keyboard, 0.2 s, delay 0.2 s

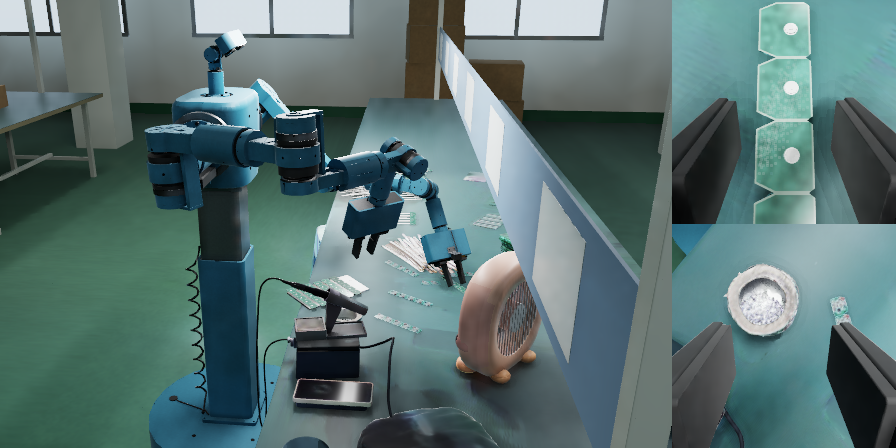R 69 623 1515, -19 94 29, 83 -1 56, 38. L 367 845 1808, 24 81 -53, -91 0 -42, 37. Camera 862, 0 34 94, 100 0 0

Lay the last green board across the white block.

R> x1 L> d1 r2 s1 x11
